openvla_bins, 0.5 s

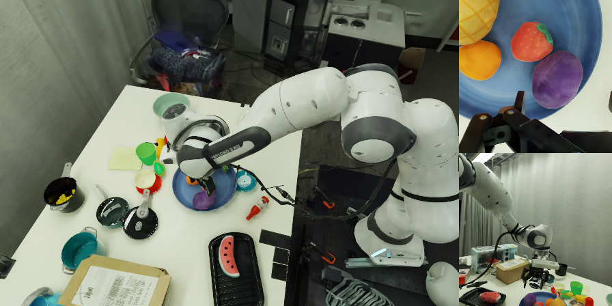R -96 122 982, 15 67 72, 69 46 -57, 88. Camera 975, 0 -58 -81

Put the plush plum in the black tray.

128 130 130 128 128 128 255
